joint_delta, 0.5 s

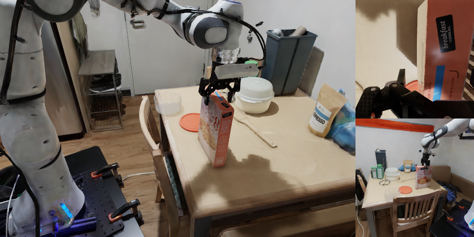R joints 5 12 -12 -109 3 119 -82, 596 -60 243, -2 0 -100, -96 29 2, 88. Camera 70 -615 688, 44 70 -56, 85 -53 0

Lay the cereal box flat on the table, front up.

R501492504483496520516438
